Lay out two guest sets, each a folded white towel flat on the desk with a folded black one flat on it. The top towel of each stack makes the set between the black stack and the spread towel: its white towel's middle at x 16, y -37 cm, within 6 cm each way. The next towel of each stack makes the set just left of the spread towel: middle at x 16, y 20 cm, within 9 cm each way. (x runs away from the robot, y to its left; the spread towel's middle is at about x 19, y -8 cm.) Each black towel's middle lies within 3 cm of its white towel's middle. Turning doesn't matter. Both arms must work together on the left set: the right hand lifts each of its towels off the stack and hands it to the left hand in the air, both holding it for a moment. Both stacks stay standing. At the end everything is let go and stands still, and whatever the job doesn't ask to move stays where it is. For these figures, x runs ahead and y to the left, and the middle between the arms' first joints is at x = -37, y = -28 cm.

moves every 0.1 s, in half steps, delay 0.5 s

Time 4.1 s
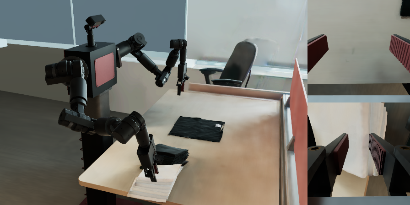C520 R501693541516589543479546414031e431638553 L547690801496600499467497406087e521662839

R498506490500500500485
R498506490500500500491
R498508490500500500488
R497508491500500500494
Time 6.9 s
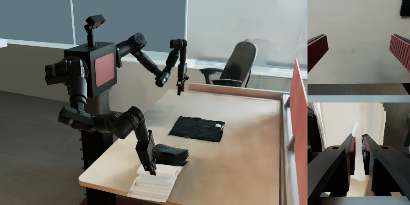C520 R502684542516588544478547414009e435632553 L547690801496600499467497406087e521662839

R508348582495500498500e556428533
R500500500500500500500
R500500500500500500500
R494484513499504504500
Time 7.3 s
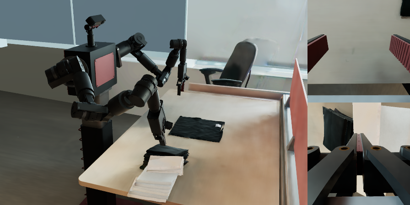C520 R512654562514587546476549416000e447623557 L547690801496600499467497406087e521662839

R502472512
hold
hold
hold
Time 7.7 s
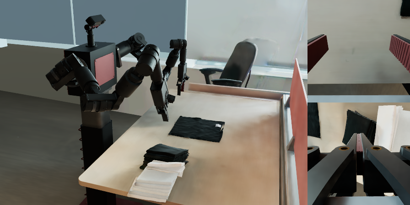C520 R512642570513588546474547416000e454616561 L547690801496600499467497406087e521662839

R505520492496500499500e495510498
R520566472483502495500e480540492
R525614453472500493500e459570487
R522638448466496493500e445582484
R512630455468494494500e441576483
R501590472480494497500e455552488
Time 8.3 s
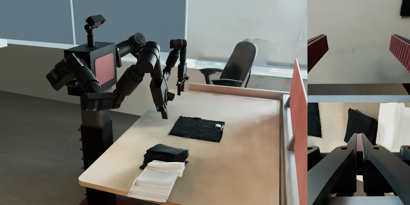C520 R513639570515589544476546415000e453618561 L547690801496600499467497406087e521662839

R496540489491498499500e479522495
R497508499
hold
hold
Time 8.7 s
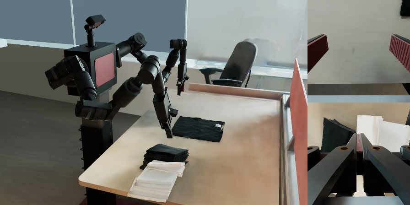C520 R518663561520595524480528406000e447628559 L547690801496600499467497406087e521662839

hold
R503506501500500500520
R503510503500500500520
R503512503500500500518
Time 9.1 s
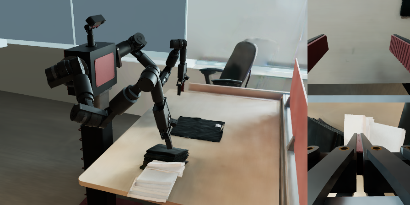C520 R518668560520596521481524405000e442633558 L547690801496600499467497406087e521662839

R501512502500500500505
R501510502500500500521
R503510501500500500521
R503510501500500500515
R501508502
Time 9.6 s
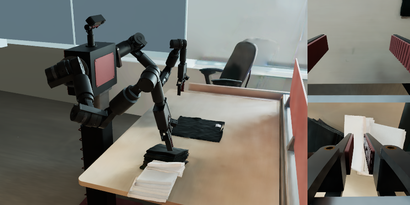C520 R518669560520596521481525405018e442634558 L547690801496600499467497406087e521662839

R501506502
R501506502
R500506500
R500506500500500500522
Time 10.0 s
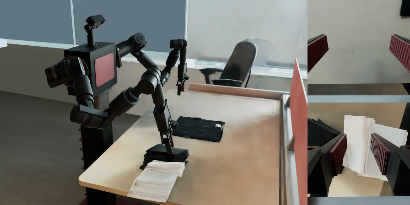C520 R519671560520596521481525405038e442635558 L547690801496600499467497406087e521662839

R501506502500500500522
R503504501500500500516
R502504499
R500506500
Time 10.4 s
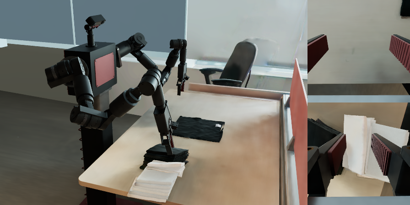C520 R519672561520596521481525405038e442636559 L547690801496600499467497406087e521662839

R501506502
R501506502
R500504500
R500504500
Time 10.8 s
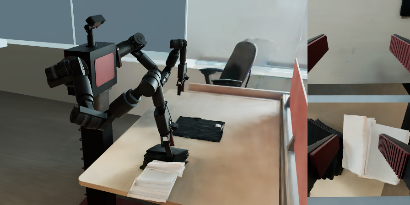C520 R519673561520596521481525405059e441636559 L547690801496600499467497406087e521662839

R501506502
R501504502
hold
hold
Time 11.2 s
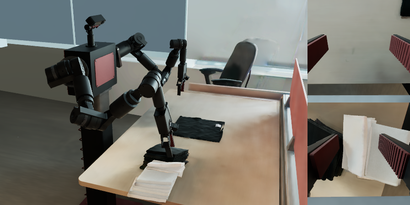C520 R519674561520596521481525405059e441637559 L547690801496600499467497406087e521662839

hold
hold
R494510502501500502485
R489520504501502502485
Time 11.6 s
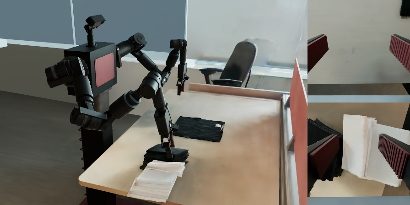C520 R520675561520596521481525405059e441638559 L547690801496600499467497406087e521662839

R485524505500502500489
R486526507500502500500
R486526507
R486526507501502502500
R487520505
R487522505500502500491
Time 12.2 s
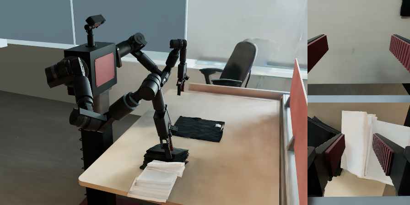C520 R518678562520596521480524405041e440640560 L547690801496600499467497406087e521662839

R487524505500504500491
R486526507501504502493
R486526507
R488522507
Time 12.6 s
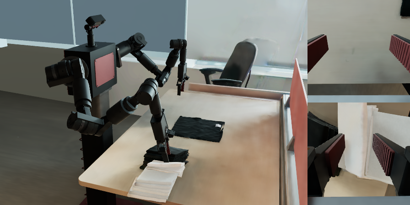C520 R515683563519596520479524405042e436645561 L547690801496600499467497406087e521662839

R493520505
R497520503
R499518503
R499516503
